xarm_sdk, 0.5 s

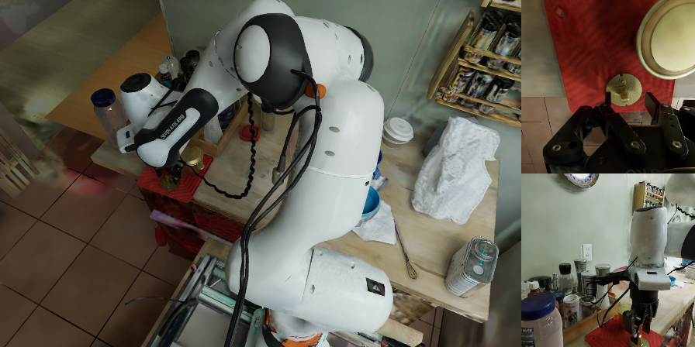R 224 483 40, -2 0 -100, 1 -100 0, 52. Camera -193 -16 878, 53 25 -81, 43 -90 0
arm.set_servo_cartesian([224.0, 482.6, 39.7, 179.9, 1.4, 0.4])
arm.set_gripper_position(506)

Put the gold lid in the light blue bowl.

arm.set_servo_cartesian([226.9, 485.2, 32.6, 180.1, -0.1, -0.5])
arm.set_gripper_position(504)
